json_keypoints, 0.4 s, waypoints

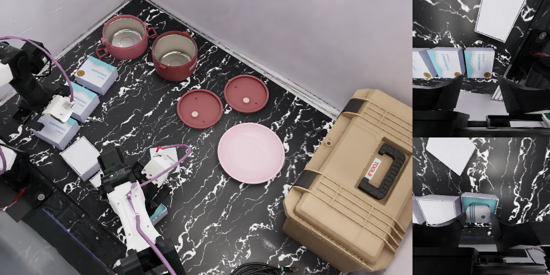R 164 -32 74, 41 -1 -91, -1 -100 0, 61. L 169 340 110, 6 -30 -95, -98 -20 0, 91. Camera -17 -356 1131, 37 27 -89, 63 -77 3
{"right": {"points": [115.1, -30.7, 183.3, 164.7, 8.7, 73.7, 163.8, -71.9, 73.9]}, "left": {"points": [161.2, 375.9, 224.0, 114.1, 328.9, 109.7, 223.0, 351.0, 109.8]}}

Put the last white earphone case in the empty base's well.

{"right": {"points": [102.6, -32.7, 189.1, 157.5, 0.2, 80.9, 153.5, -74.8, 82.1]}, "left": {"points": [161.3, 375.9, 224.0, 113.5, 328.8, 109.7, 223.5, 351.0, 109.7]}}
